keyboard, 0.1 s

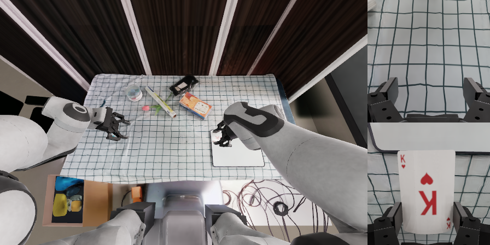R 171 732 235, -49 87 1, 1 2 -100, 51. L -297 720 269, 59 80 0, 1 0 -100, 68. Camera 865, 0 92 40, 100 0 0

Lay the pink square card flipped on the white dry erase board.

R> d5 f4 s1 l2 x40 L> a8 f3 w1 j2 x1
